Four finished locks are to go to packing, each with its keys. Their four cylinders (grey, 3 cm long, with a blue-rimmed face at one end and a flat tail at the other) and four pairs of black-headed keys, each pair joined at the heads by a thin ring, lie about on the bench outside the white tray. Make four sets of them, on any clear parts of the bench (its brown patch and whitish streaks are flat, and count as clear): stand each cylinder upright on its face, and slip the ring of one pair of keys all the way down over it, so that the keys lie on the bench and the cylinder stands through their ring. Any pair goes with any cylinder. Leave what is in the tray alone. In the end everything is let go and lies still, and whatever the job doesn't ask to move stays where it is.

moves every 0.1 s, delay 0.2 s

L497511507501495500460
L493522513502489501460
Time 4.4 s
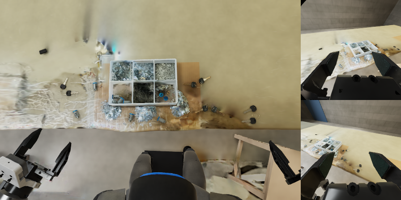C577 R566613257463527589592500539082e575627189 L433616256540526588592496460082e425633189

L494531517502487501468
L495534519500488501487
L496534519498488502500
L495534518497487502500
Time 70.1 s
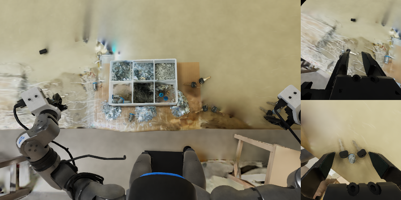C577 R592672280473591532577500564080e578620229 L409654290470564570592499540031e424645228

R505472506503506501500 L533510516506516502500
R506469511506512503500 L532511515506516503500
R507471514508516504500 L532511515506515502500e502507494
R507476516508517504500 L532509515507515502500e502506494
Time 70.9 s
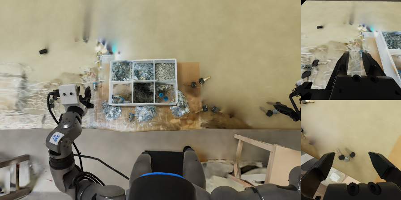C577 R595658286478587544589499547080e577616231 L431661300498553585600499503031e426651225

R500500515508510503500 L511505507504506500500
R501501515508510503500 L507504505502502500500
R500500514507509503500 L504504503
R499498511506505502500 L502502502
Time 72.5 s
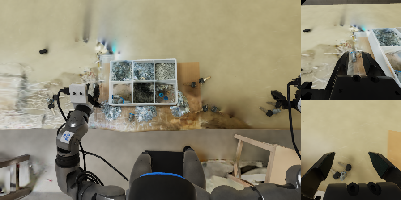C577 R598662295491578561599498517080e577619231 L437664303507548587600499492031e427654224

R500497501
R500498501
hold
hold
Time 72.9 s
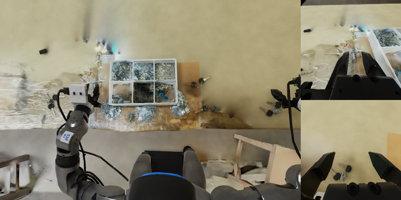C577 R597661296490577563598498517080e577619231 L437664303507548587600499492031e427654224

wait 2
L500507500
L500512500
L500515500
L501514500
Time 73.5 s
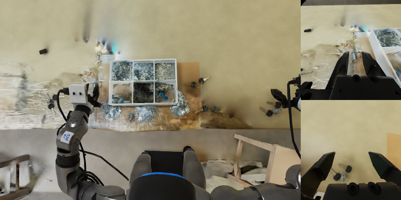C577 R597661296490577563598498517080e577619231 L437665303506547588600499493031e427654224

L501512500
L501512500
L501512499
L501512499
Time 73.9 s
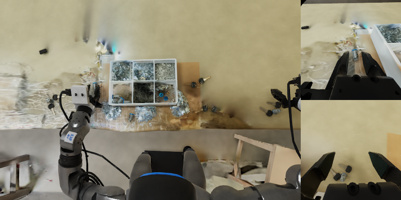C577 R597661296490577563598498517080e577619231 L436669303506547588600499493031e428655223

L501509499
L501506499
L502504499
L502504499
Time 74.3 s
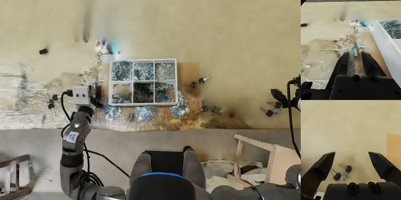C577 R597661296490577563598498517080e577619231 L436671303506547588600499494031e429656222

L502504499
L502503499
L501502499
L501502499
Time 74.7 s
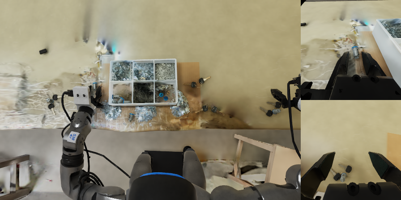C577 R597661296490577563598498517080e577619231 L436672303506547588600499493031e429656222

L501502499
L501502499
L501502499
L500502499
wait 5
L500501499500500500470
L500501499500500500470
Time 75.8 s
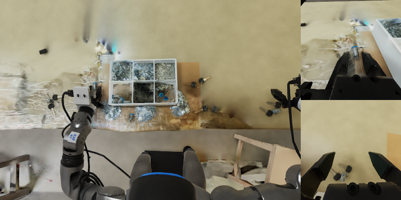C577 R597661296490577563598498517080e577619231 L436672303506547588600500493031e429656222

L500501499499500500485
L499501500499500500488
L500501500499500500488
L499500500500500500488
